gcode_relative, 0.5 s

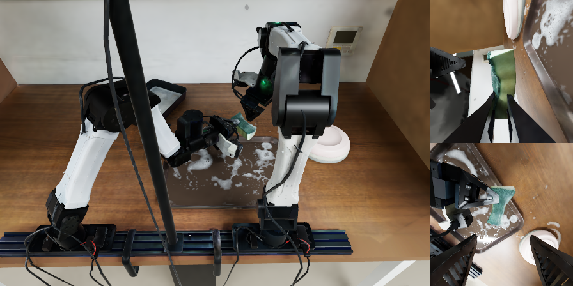R 328 -236 185, 13 12 -98, 79 -61 3, 84. L 353 -175 109, 61 -79 -10, 4 15 -99, 17. Camera -318 -102 693, 71 -1 -71, -1 -100 0

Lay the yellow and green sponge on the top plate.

T1 G91 G1 X-0.6 Y0.7 Z0.6 A-0.2 B0.1 C0.0 S85.2
T2 G91 G1 X0.2 Y-0.4 Z-0.8 A0.0 B0.0 C0.0 S0.0
